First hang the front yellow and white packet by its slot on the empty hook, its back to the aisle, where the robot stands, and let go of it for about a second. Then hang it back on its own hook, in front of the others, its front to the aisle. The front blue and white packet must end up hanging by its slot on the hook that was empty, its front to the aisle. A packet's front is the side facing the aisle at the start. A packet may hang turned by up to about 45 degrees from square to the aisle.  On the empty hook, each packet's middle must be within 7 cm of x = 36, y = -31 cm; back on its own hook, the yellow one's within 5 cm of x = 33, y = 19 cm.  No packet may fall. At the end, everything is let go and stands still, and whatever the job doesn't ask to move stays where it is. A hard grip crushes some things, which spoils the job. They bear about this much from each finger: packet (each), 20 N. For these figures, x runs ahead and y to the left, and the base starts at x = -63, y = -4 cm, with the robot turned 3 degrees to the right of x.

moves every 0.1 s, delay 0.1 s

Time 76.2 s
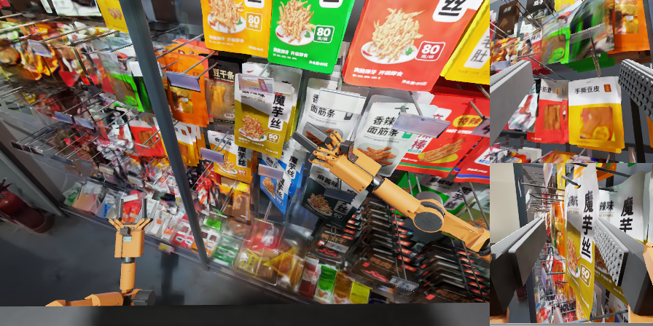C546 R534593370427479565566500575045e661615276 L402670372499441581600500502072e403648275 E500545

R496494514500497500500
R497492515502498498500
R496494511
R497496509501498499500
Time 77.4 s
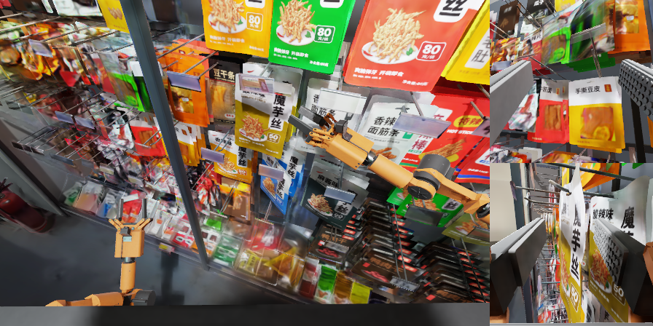C546 R532589380422480559560499580045e661603289 L402670372499441581600500502072e403648275 E500545

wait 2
R492501509
R485501516499499499500
R489500509
R490500507
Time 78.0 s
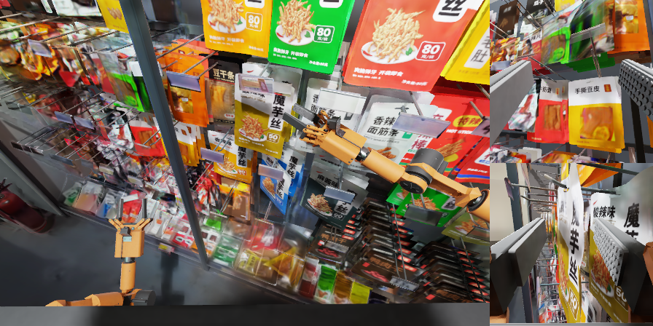C546 R527589384421481558560499580045e658604293 L402670372499441581600500502072e403648275 E500545

R487501510e487509508
R486500509e486510508
R493500505
R494501502
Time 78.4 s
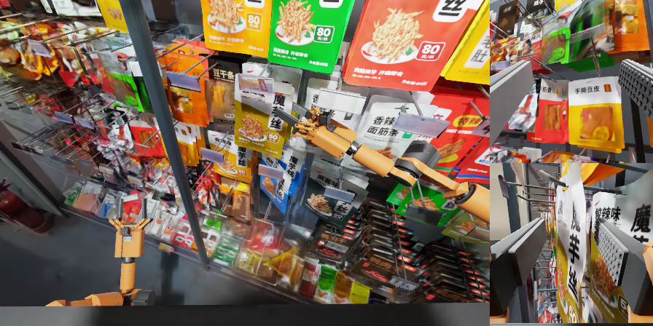C546 R523589387421481558559499580045e654605296 L402670372499441581600500502072e403648275 E500545

R493501503
R493500503
R494500503
R494501502
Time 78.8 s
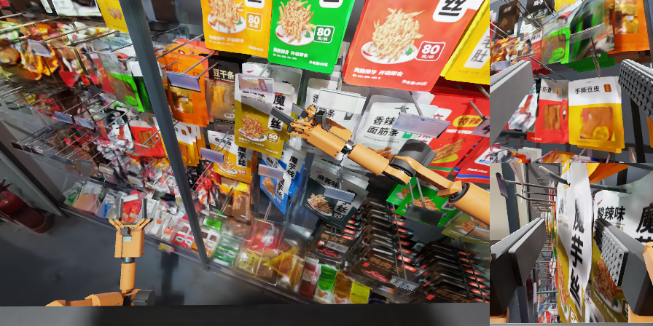C546 R521589389421481558560499580045e652606298 L402670372499441581600500502072e403648275 E500545

R494501502
R495500502
R495500502
R497501501500500500461
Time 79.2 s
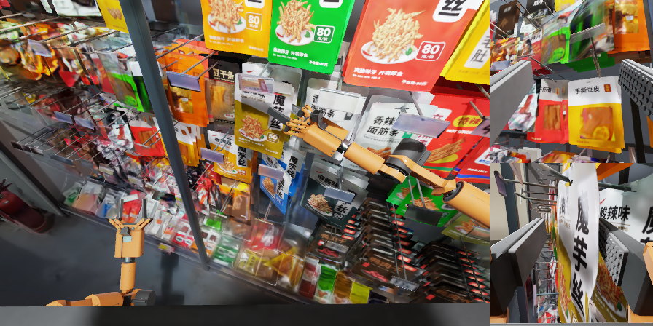C546 R518589390421481558560499580045e650607299 L402670372499441581600500502072e403648275 E500545

R499501500500500500461
R500500500500500500474
R500500500500500500494
hold
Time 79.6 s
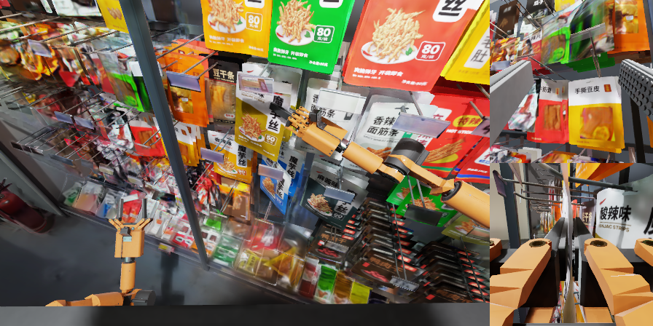C546 R518589390421481559560499580003e649607299 L402670372499441581600500502072e403648275 E500545

hold
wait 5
R500501500500500500496
hold
R499498497495497504500
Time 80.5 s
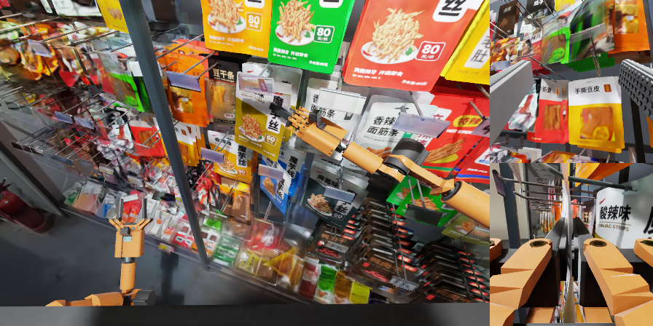C546 R518589390421481559560499580003e650606300 L402670372499441581600500502072e403648275 E500545

R498496495490494507507
R496496490491495506500
R494496486493497505500e502503497
R494495484493497505500
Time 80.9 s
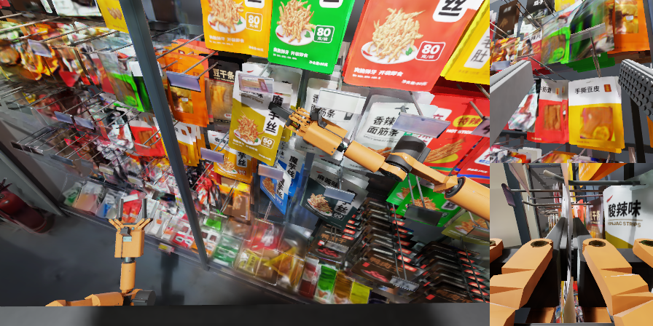C546 R516587386419481555553515583002e651604300 L402670372499441581600500502072e403648275 E500545

R494496484494497504500
R495500486496498503500
R495503488497499503500
R497511493
